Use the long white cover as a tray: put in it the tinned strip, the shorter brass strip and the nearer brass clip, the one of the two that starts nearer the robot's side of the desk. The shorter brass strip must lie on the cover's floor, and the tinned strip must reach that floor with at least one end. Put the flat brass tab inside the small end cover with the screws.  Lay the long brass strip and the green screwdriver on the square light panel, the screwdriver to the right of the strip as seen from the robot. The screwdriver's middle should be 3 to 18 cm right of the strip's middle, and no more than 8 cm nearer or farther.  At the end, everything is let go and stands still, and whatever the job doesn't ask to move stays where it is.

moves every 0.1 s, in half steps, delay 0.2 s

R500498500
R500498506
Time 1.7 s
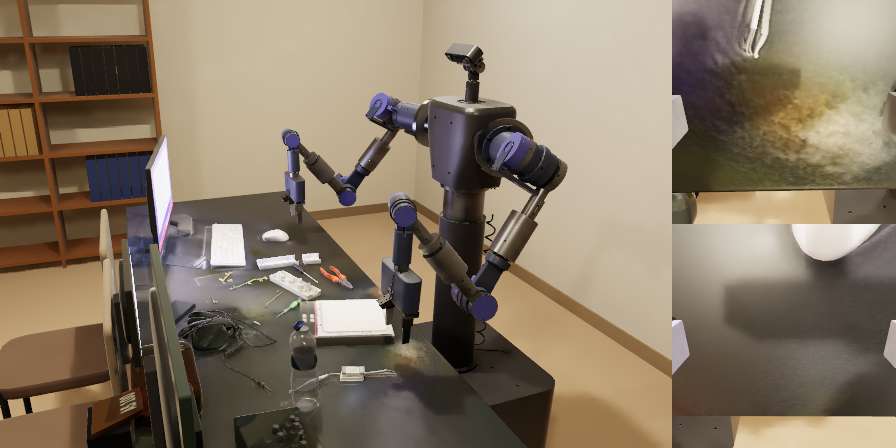C520 R460700810502600501465500594090e510684837 L540698584498600500466499594090e596684599

R494498493501500503500
R490498481500498504500
R479498447497494507500
R471500419496490511500e487496465
R462502396494488515460e488494457
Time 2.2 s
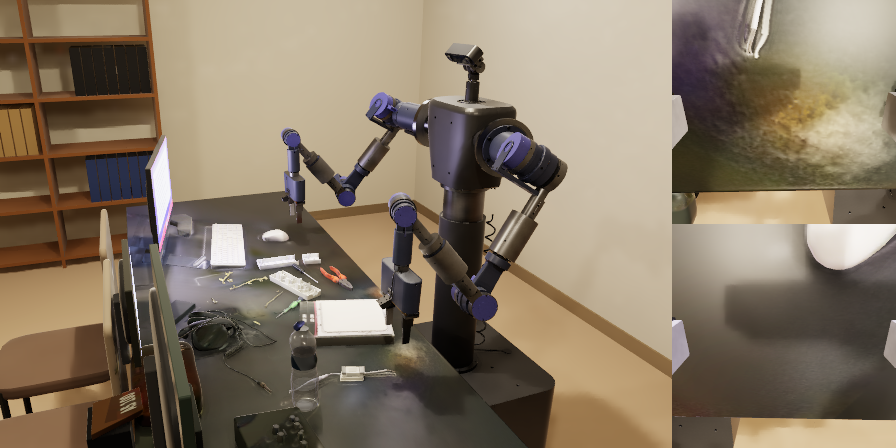C520 R458699804499600500463500593090e509684833 L540698584498600500466499594090e596684599

R459504387494486517460
R459502382492484516475
R457502380492484516492
R457502380492486516500
R457502380490486515500
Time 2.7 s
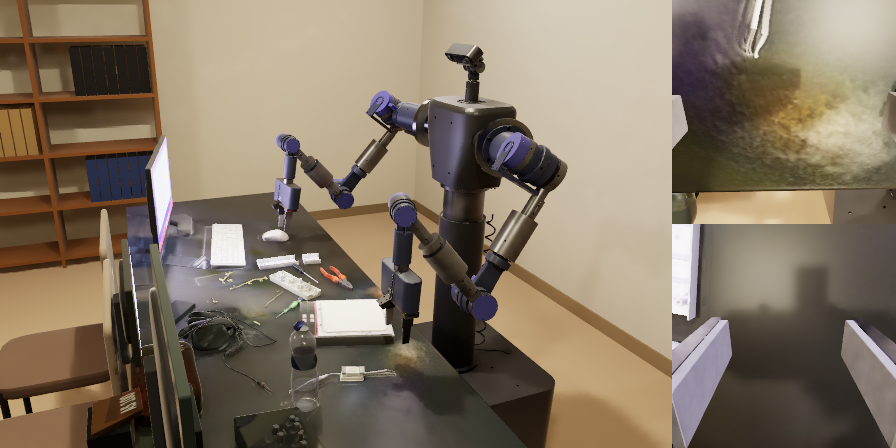C520 R448699772484598491449500586048e507682819 L540698584498600500466499594090e596684599

R457502381490484515500
R457502381490484515500
R459502382491486514500
R457504380491486514500
R457512381488484515500
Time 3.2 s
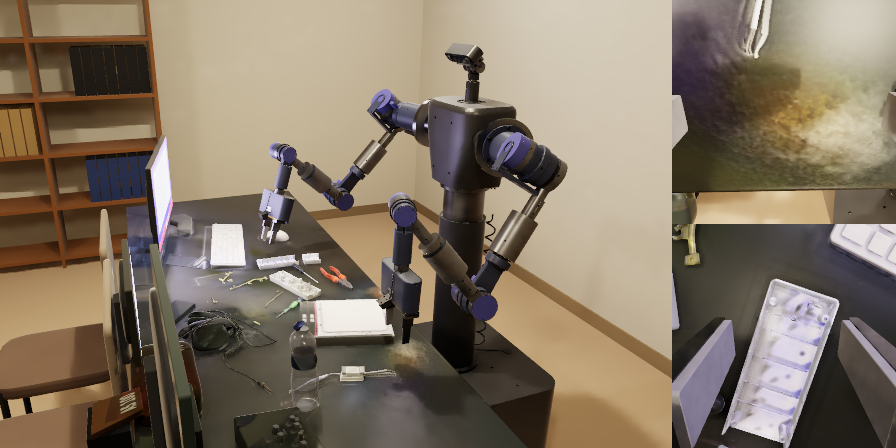C520 R437698738473594478437501578047e506678804 L540698584498600500466499594090e596684599

R459518382487484512500
R464532401489488511500
R470546420492490510500
R481550454496494505500
R489548483
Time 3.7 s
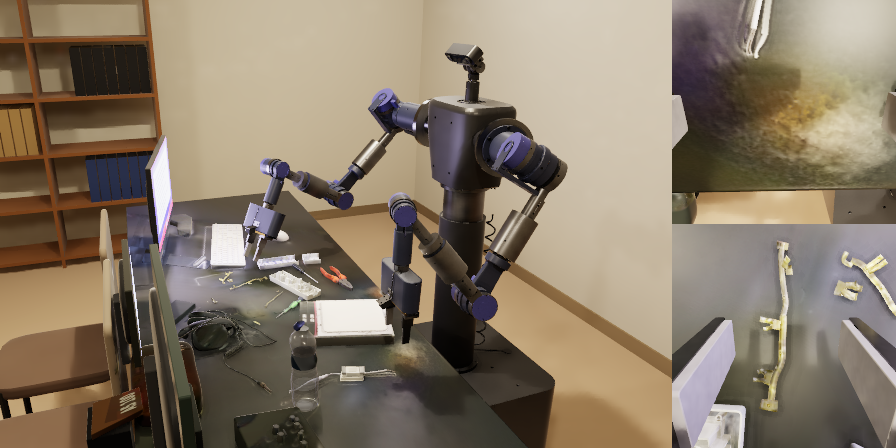C520 R427704708467587464427501568047e506674794 L540698584498600500466499594090e596684599

R494538498
R498530506
R497520507
R497514507
R497510507
